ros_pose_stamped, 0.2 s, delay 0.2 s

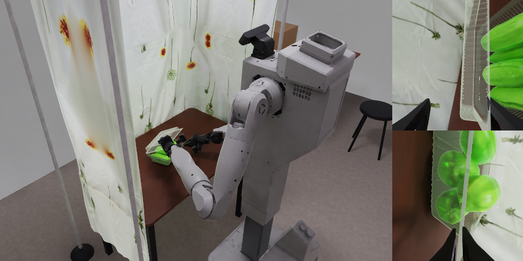R 552 21 64, 78 47 -41, 35 21 91, 7. L 549 191 170, 87 -38 -31, -41 -21 -89, 57. Base. Head 0 60. Camera -631 1220 1317, 56 -61 -56, -74 -67 0
right_pose: {position: {x: 0.5515, y: 0.0207, z: 0.0637}, orientation: {x: 0.415, y: 0.731, z: 0.473, w: 0.266}}
right_gripper: {position: 0.0070}
left_pose: {position: {x: 0.5490, y: 0.1906, z: 0.1703}, orientation: {x: -0.559, y: 0.587, z: -0.540, w: 0.229}}
left_gripper: {position: 0.0573}
base: {forward: 0.0000, left: 0.0000, turn_left: 0.000}
head: {pan: 0.000, tilt: 1.055}

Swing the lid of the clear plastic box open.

right_pose: {position: {x: 0.5497, y: 0.0194, z: 0.0609}, orientation: {x: 0.417, y: 0.733, z: 0.468, w: 0.264}}
right_gripper: {position: 0.0002}
left_pose: {position: {x: 0.5850, y: 0.2101, z: 0.1854}, orientation: {x: -0.593, y: 0.543, z: -0.584, w: 0.109}}
left_gripper: {position: 0.0577}
base: {forward: -0.0003, left: 0.0000, turn_left: 0.000}
